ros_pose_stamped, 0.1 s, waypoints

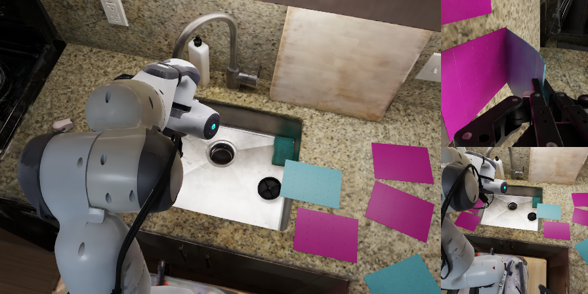R 613 169 109, 49 76 -43, 19 39 90, 2. Camera -3 -165 1023, 46 5 -89, 12 -99 0
pose: {position: {x: 0.6133, y: 0.1689, z: 0.1095}, orientation: {x: 0.216, y: 0.817, z: 0.510, w: 0.163}}
gripper: {position: 0.0020}

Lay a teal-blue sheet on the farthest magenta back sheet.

pose: {position: {x: 0.6063, y: 0.1557, z: 0.0878}, orientation: {x: 0.219, y: 0.814, z: 0.512, w: 0.166}}
gripper: {position: 0.0000}
